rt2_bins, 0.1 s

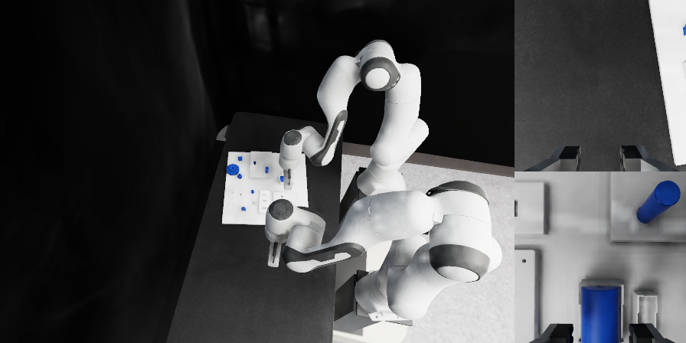R 402 -195 57, 0 0 -100, 16 -99 0, 38. L 401 178 200, 0 0 -100, 0 -100 0, 27. Camera 400 562 1298, 10 -52 -85, -98 -18 0

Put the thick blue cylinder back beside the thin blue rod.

0 128 128 128 128 128 128 131 128 128 128 128 128 128 167
